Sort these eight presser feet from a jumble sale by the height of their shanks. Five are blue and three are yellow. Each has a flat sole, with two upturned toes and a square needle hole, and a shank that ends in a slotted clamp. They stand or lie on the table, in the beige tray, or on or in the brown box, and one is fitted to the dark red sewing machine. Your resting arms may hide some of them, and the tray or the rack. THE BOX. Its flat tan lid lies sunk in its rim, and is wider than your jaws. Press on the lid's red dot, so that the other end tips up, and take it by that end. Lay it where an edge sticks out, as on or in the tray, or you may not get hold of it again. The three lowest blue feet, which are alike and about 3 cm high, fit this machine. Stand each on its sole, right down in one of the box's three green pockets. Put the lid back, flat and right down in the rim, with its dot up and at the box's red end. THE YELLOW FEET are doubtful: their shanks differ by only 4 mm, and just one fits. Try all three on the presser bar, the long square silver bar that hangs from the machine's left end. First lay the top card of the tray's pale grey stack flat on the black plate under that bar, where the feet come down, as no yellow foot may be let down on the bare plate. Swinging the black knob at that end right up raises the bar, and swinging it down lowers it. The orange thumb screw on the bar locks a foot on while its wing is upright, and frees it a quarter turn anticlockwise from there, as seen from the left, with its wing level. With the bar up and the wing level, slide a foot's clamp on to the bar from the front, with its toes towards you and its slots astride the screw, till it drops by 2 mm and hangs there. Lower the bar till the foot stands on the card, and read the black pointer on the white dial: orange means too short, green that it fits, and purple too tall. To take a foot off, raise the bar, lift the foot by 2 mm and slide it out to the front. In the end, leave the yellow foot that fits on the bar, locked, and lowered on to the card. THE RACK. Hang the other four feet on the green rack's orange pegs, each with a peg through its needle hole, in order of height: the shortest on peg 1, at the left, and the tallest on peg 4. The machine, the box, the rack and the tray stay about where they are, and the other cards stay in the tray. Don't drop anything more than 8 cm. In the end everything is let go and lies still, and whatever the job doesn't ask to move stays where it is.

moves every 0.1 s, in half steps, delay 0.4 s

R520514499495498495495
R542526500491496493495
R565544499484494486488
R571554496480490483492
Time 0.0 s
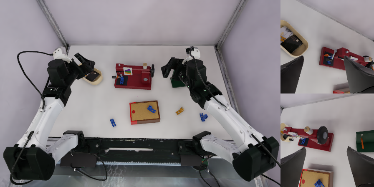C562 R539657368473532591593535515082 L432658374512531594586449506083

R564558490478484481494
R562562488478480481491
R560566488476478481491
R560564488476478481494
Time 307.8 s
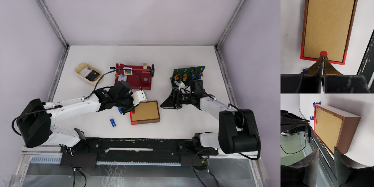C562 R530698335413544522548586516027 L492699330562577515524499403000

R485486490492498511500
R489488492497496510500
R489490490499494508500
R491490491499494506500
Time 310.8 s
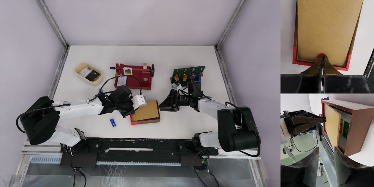C562 R526697332410539518540591504027 L492708330562577514524499403000

L503504504
L504504503
L504504503
L502504502
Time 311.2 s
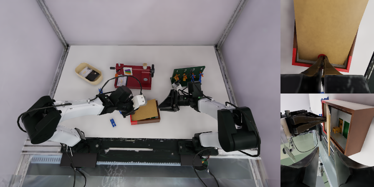C562 R526697332410539518540591504027 L492709330562577514524499403000

L502504502
L502504502
L502504502
L502504502
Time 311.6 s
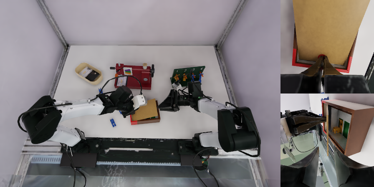C562 R526697332410539518540591504027 L492709330562577515524499403000

L502504502
L502504502
L502504502
R490506503 L502504502
R477512505 L502504502
R479512505 L502504502
R479518507 L502504502
R481522506 L502504502
R486522502 L502504502
R486524498496504499500 L502504502
R488522500496504499500 L502504502
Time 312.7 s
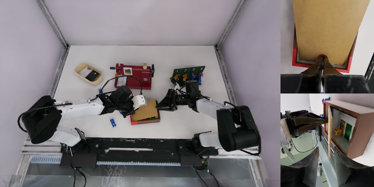C562 R523696333409539517540591506027 L492709330562577515524499403000

R486524498494504499500 L502504502
R486524498494502499493 L502504502
R488524498496504499493 L502504502
R488524498496502499494 L502504502
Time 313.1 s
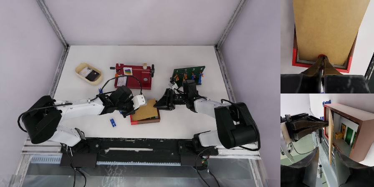C562 R520697334409538518540591506027 L492709330562577515524499403000

R494520497 L502504502
R499518496 L502504502
R503516496 L502504502
R503516496 L502504502
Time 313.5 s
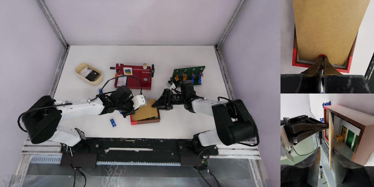C562 R517699335409538518540592505021 L492709330562577515524499403000

R503516494 L502504502
R503516494 L502504502
R503516492 L502504502
R503510494 L502504502
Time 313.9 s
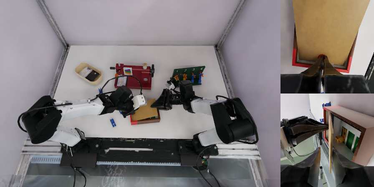C562 R517699335409538518540592505020 L492709330562577515524499403000

R501506496 L502504502
R500500500 L502504502
L502504502
L502504502
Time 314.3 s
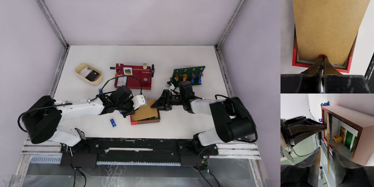C562 R517701334410539517540591504020 L492709330562577515524499403000

L502504502
R500500500500500500480 L502504502
R500500500500500500480 L502504502
R500500500500500500489 L502504502
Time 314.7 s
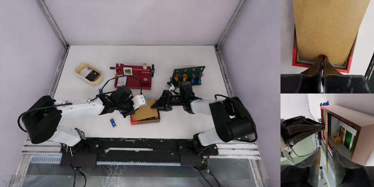C562 R517701334410539518540591504020 L492709330562577515524499403000

L502504502
L502504502
L502504502
L502504502
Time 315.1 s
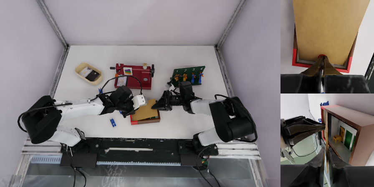C562 R517701334410539518540592503003 L492709330562577515524499403000

L502504502
L502504502
L502504502
L502504502
L502504502
L502504502
L502504502
L502504502
L502484502
L502466502
L490442503
L477416505
R502490500499502504497 L461396503
R504482501499502506497 L447390501
R504478501499502508497 L446412495
R506464501501500510497 L449432487
R506450501500500514497 L456444484494502503500
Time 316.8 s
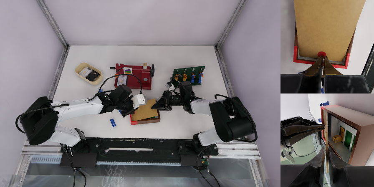C562 R517701334410539518540592503003 L491703330561577515524499403000

R510434501500500514497 L467454488
R514422502498500514497 L479458491
R533422511499508510497 L489466492
R552422521497516510498 L493470493
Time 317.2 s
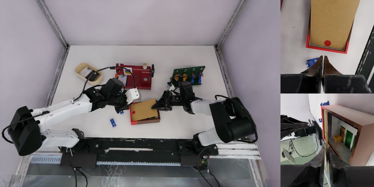C562 R517699334409538518539592504003 L484694330561577516525500403000

R569434527497524508497 L496470497
R579446527495528507497 L498468498501502494500
R574454522497526506497 L500470500501502494500
R574454522499524506497 L500480500
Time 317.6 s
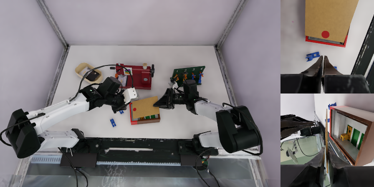C562 R521691336409534524536593503003 L481693329560579515525499403000

R573450524501524506497 L498494498
R571450526501524504497 L498504498
R573450526503524504497 L504508497496492503514
R575448524503526504497 L510510497491484507506
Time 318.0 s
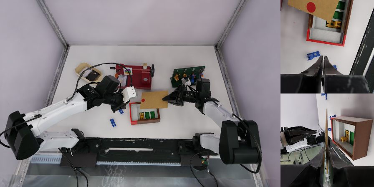C562 R534687341415535540535593494003 L482688329562577515524499403000

R572450522503524504497 L515512496489480509505
R573448524505526505497 L516516498486472512500
R573446524505526505497 L516520498484466514505
R571448526505524505497 L514520500484462516505
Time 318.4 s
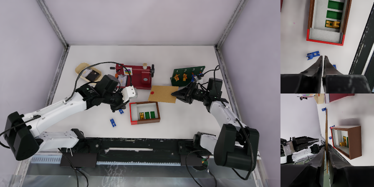C562 R547683347424535555534593487003 L481688329562577514525498403009

R573446526505526505497 L514520502482460516506
R575446528505526505497 L514520502481458518500
R573450528503528506497 L512520502482458516500
R569454527503526506497 L514524500481454520505
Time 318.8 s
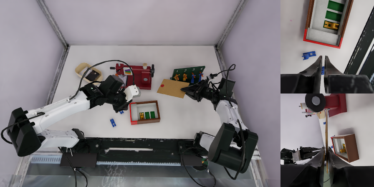C562 R559680351435535567531593481003 L484689328557581515535492407005

R563456527501524506497 L516526498479450521505
R545462522503518504497 L518526498477446523507
R530466516504512503497 L519528496475442523500
R515470510506506501497 L515528496474440525506
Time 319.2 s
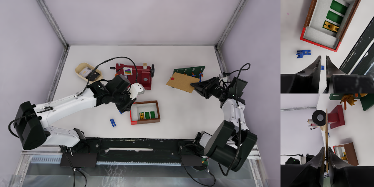C562 R570675355445534577528594478003 L487691328549586516550487415008

R511472508506504501497 L515528494474442525500
R511472508506502499497 L515528492474442527506
R511472508506502499497 L513530490474442527500
R509474507506502499497 L512530489474442527505
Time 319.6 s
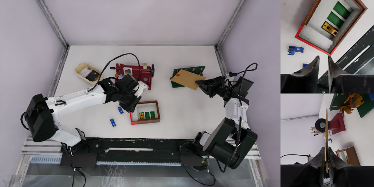C562 R575674357450534579524594475003 L491693328539591514569482430015

R503482504 L510530487474442529500
R500492500 L510530487476444529500
R498494500 L510530485476444529500
R498494500 L508530487476444531500
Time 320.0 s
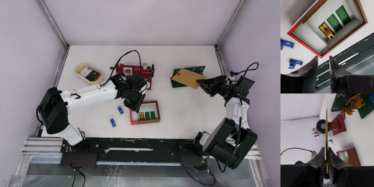C562 R576672358451533581525594476003 L496695327528596509585480451021

R498496500 L506530487474444531500
R498496500 L508530487474444531500
L506532483472444530500
L503540480476456527500
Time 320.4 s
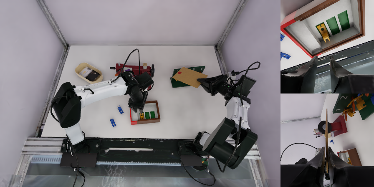C562 R576671358451533581524594476003 L499698327517598502596484476022

L496544481483466522500
L490544483487476518500
L490536487492484515500
L487538488494490513500
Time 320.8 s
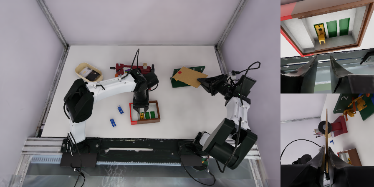C562 R576671358452533581524594476003 L503701327509599493600491500022

L485542490496492514500
L483544490496494514500
L483548490496494514500
L483552490496496514500
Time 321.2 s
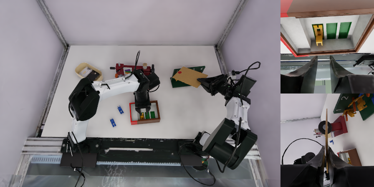C562 R576671358451533581524594477003 L504703326507599490600494508022

L481548489496496514500
L481542489498496512500
L483534490498496512500
L483532490498496512500
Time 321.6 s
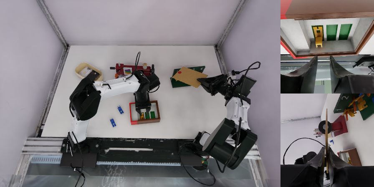C562 R576671358451532581524594477003 L504705326507599490599494508022

L483528490498496512500
L483528490498496512500
L483526492498496512500
L489520494499498510500
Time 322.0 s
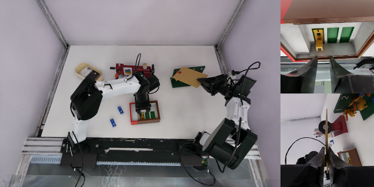C562 R576671358451532581524594477003 L504707326506599490599494508022

L492510497499500506500
L496504499
hold
hold
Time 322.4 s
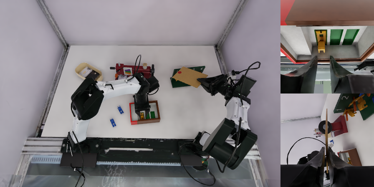C562 R576671358451532581524594477003 L503710325503599488599498511022

hold
hold
L500508500
L500516500
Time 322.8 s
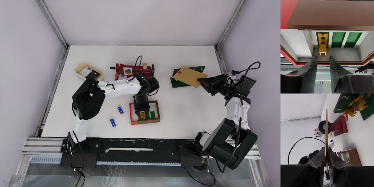C562 R576671358451532581524594477003 L502711325502599488599499511022

L500516500
L502518500
L504520501498502498500
L504516501
L502518500
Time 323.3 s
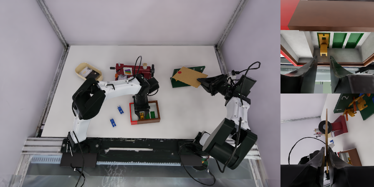C562 R576671358451532581524594477003 L502712325501599488599500511022

L504518501
L504518501
L504520499
L504516499
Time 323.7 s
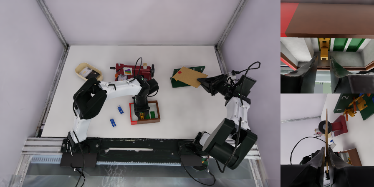C562 R576671358451532581524594477003 L502714325501599488599500511022

L504510499
L504506499
L504504499
L504502499
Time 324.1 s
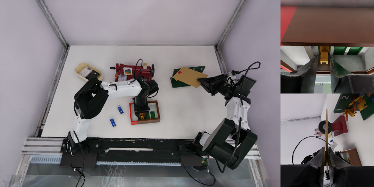C562 R576671358451532581524594477003 L501717325501599487599500511022

hold
hold
hold
hold
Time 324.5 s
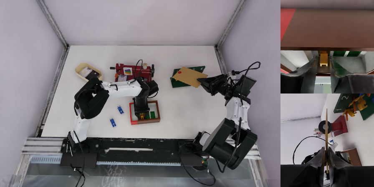C562 R576671358451532581524594477003 L502717325501599488599500511022

L502498500500500500478
L502498500500500500478
L502498500500500500486
L500498500500500500487
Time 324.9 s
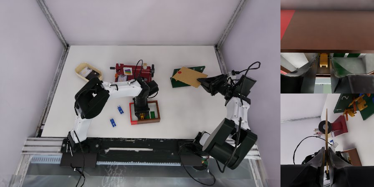C562 R576671358451532581524594477003 L502717325501599488599500510022

L500498500500500500487
L500484502
L500472502
L499448506
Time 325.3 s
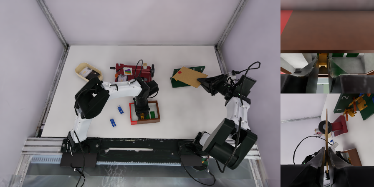C562 R576671358451532581524594477003 L502717325502599488599499510014

L501426510
L500416512
L496414512
L491432507
L489448507
L489462505
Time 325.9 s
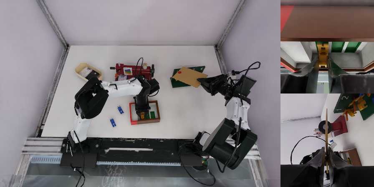C562 R576671358451532581524594477003 L503712326502599487600500509014

L493466507
L497466510505496495490
L496466512505496495490
L499468510505498495490
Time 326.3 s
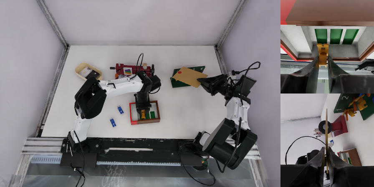C562 R576671358451532581524594477003 L503708326499599486600502509014

L501476508505498495490
L501488504
hold
L498506500
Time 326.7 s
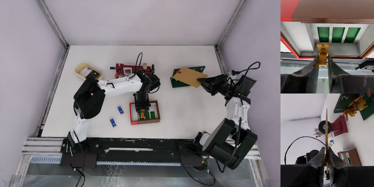C562 R576671358451532581524594477003 L502705326501599487600501510014

L500508500
L500506500
L500506500
L500506500
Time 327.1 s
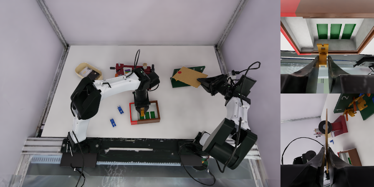C562 R576671358451532581524594477003 L502703327503599488599498510014

L500506498
L500506500
L500506500
L500506500
L483490504498498502490
L468474510498494502490
L442464510498478502490
L423456506500464500490
L413454498500454500490
L417458499500446500490
L427474504498442500490
L428488506496440501490
L434496509496440501490
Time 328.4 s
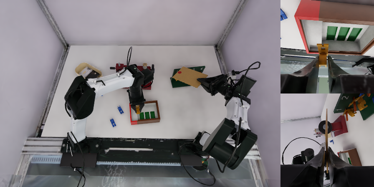C562 R576671358451532581524594477003 L492698329504599488597499523014

L442496514498440500490
L447502519498440500490
L450506524498440498490
L454514528500438498490
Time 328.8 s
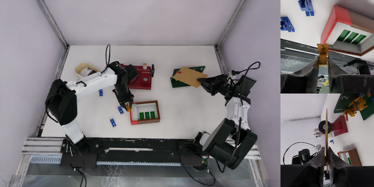C562 R576671358451532581524594477003 L480695331506599489587500549014

L457520533500440498490
L463524537501440496490
L466528542501440496490
L470536546501440496490
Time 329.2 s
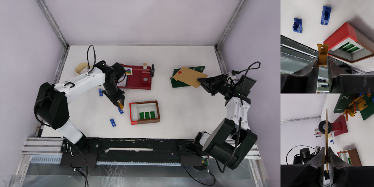C562 R576671358451532581524594477003 L470696335508599490570502572014

L473540549501438496490
L477546553503438496490
L478552558501438496490
L484558556500444498490
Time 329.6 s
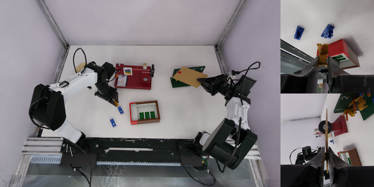C562 R576671358451532581524594477003 L463700340509599493546502589014

L489558553498450498490
L492552543498458498490
L496540532498468498490
L497536522498474498490
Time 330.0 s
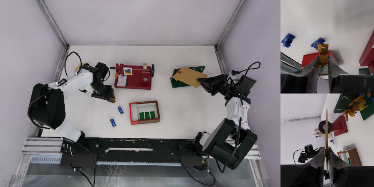C562 R576671358451532581524594477003 L458706348511599497520500598014

L498536514498480498490
L499536508496484497490
L497534506496486499490
L499530504496490497490
